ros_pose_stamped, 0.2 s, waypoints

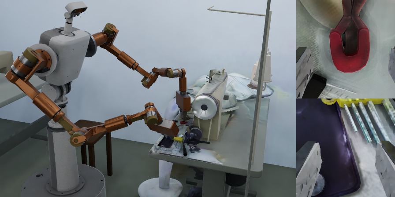R 600 -69 58, 17 59 -79, 96 -26 1, 30. L 599 246 40, 6 -3 -100, 53 -85 5, 42. Camera 1044 -1617 858, -32 88 -34, 94 34 0
right_pose: {position: {x: 0.6002, y: -0.0688, z: 0.0579}, orientation: {x: -0.751, y: -0.575, z: -0.262, w: 0.191}}
right_gripper: {position: 0.0297}
left_pose: {position: {x: 0.5986, y: 0.2458, z: 0.0404}, orientation: {x: 0.960, y: 0.277, z: 0.025, w: 0.021}}
left_gripper: {position: 0.0422}

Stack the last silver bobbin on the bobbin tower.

right_pose: {position: {x: 0.5734, y: -0.0634, z: 0.0520}, orientation: {x: -0.696, y: -0.647, z: -0.231, w: 0.211}}
right_gripper: {position: 0.0286}
left_pose: {position: {x: 0.5985, y: 0.2459, z: 0.0405}, orientation: {x: 0.960, y: 0.277, z: 0.025, w: 0.021}}
left_gripper: {position: 0.0417}
